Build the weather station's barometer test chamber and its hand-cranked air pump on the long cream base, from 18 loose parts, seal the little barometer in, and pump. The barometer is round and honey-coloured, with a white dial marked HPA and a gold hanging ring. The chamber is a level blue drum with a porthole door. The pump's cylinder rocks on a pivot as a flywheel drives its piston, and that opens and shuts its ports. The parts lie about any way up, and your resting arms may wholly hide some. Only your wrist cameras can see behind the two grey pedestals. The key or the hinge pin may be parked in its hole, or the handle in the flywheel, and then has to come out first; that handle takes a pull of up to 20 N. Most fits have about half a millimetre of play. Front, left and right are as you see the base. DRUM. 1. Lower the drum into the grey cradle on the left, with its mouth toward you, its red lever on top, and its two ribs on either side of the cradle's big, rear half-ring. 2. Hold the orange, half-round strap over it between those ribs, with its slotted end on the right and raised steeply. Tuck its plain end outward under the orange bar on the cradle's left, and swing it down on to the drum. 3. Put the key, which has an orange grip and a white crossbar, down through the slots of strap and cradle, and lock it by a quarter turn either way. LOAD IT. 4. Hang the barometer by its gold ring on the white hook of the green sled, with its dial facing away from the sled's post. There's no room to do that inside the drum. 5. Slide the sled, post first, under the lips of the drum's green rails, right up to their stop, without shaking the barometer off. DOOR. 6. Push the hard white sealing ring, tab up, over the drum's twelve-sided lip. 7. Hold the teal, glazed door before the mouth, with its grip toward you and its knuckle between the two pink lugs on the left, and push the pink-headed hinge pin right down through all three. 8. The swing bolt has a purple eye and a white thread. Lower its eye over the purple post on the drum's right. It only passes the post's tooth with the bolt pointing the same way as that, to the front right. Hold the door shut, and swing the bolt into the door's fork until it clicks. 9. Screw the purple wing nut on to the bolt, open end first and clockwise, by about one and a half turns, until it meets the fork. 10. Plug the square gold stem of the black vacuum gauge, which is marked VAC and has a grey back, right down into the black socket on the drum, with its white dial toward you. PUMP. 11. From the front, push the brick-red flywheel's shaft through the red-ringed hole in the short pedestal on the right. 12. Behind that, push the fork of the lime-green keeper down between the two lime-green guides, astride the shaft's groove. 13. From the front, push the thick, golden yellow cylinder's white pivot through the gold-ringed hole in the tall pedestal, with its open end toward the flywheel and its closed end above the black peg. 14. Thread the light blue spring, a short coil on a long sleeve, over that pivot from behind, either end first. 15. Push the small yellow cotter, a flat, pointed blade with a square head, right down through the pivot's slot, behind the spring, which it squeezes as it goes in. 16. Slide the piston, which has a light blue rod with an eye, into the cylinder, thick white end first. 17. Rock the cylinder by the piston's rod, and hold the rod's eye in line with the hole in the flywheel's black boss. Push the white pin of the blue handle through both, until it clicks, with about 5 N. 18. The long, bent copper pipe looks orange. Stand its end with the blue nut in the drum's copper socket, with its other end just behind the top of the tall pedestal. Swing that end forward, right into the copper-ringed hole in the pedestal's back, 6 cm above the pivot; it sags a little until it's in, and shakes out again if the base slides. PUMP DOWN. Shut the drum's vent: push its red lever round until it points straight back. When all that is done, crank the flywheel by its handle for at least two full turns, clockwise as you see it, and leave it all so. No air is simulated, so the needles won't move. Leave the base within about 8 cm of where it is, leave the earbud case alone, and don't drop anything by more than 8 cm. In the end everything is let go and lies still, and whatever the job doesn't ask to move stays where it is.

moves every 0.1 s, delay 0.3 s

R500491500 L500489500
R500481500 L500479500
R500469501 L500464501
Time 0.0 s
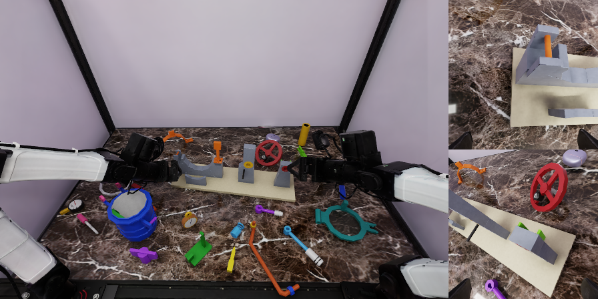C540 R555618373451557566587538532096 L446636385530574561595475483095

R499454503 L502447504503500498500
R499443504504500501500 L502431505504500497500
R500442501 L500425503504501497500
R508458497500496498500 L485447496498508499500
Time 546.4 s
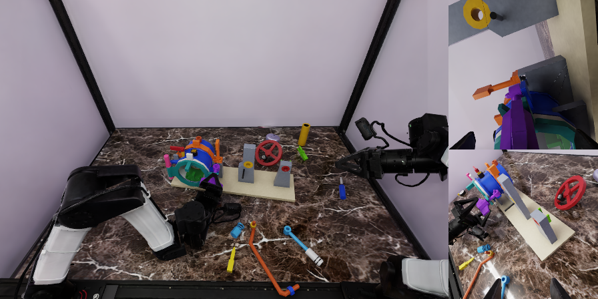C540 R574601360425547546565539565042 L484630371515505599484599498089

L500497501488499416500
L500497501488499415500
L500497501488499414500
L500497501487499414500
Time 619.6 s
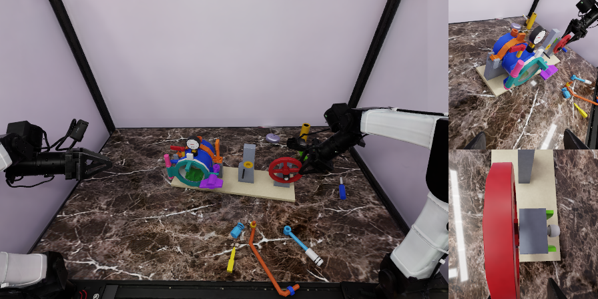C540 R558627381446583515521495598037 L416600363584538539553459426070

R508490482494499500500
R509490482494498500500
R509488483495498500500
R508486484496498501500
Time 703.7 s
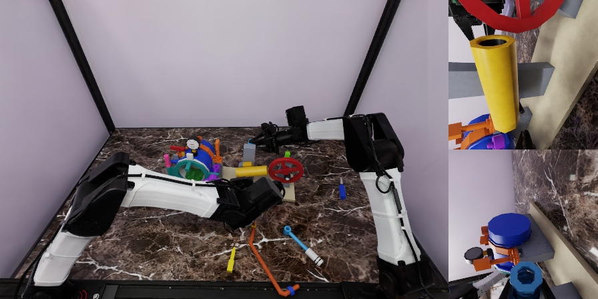C540 R520627414403526504526597496022 L511629369508545589516587454000

L495499501504496500500
L496498501503497500500
L498497501
L499498501
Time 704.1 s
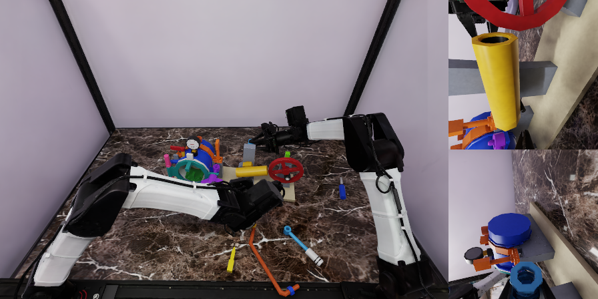C540 R520627414403526504526597496023 L510630369506542591518589458000

hold
hold
hold
L502499505500500499500
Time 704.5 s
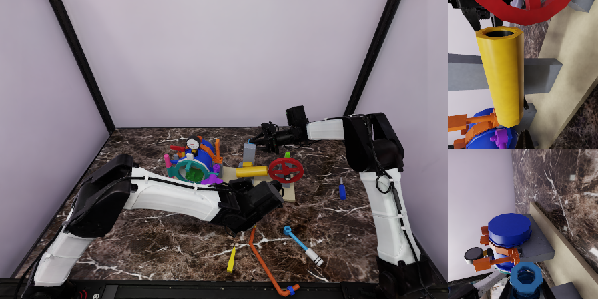C540 R520627414403526504526597496023 L510629370504540592519590460000

L504499510500500498500
L504499510
L504499513
L504496514
L504495514
L503493515500500499500
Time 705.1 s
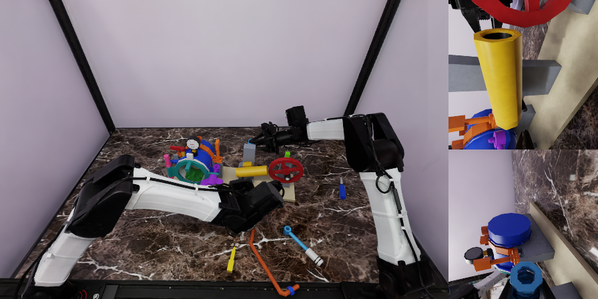C540 R520627414403526504526597496023 L510630370505539592520590461000

L502493515
L503492515500500499500
L503490516
L503490517500499498500
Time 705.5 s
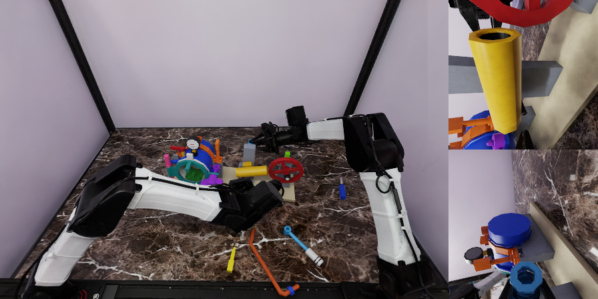C540 R520627414403526504526597496023 L510630371504539592520590461000

L502490517
L503491514
L502492511
L503493509
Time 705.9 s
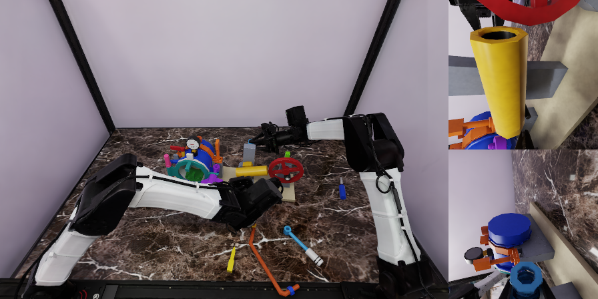C540 R520627414403526504526597496023 L510630374503538592521590462000

L504493509
L504493509
L504493509
L503494508
L502496506
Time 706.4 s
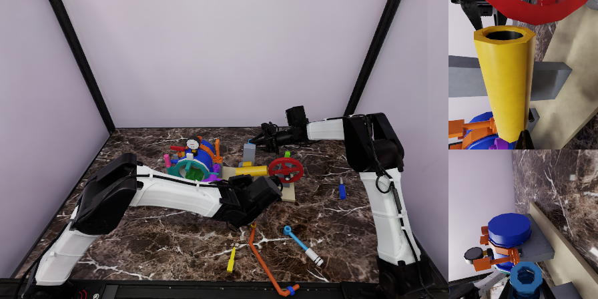C540 R520627414403526504526597496023 L510629374503538592522590462000

L502496506
L501496506
L501496506
L500496506
